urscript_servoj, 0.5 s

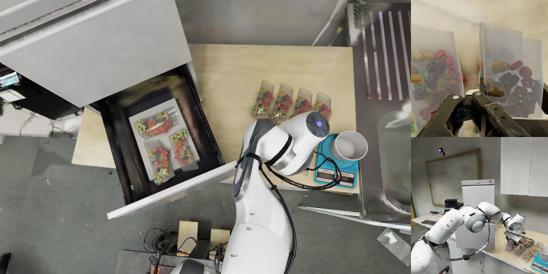R joints -42 47 14 -78 4 120 -19, 635 -337 56, 7 25 -97, 26 93 26, 60. Camera 438 -208 952, 24 12 -96, 3 -99 -11
servoj([-0.7374, 0.8270, 0.2405, -1.3541, 0.0751, 2.0929, -0.3339])
rq_move(80)

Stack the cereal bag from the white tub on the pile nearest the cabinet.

servoj([-0.7365, 0.8294, 0.2406, -1.3504, 0.0752, 2.0929, -0.3339])
rq_move(39)
